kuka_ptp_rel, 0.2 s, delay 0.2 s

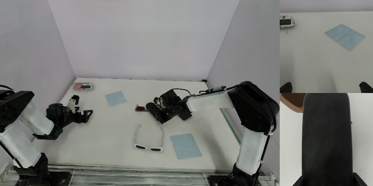R joints 41 109 63 -14 4 3, 344 -123 40, 42 28 -86, 58 -81 2, 60. L joints -1 98 14 60 18 1, 357 340 67, 86 -33 -38, -32 -94 9, 95. Camera -172 9 674, 75 0 -66, 2 -100 2

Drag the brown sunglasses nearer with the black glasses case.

R: PTP_REL {A1 0.06, A2 0.09, A3 0.01, A4 -0.39, A5 0.10, A6 0.03}
R: GRIP(19.9)
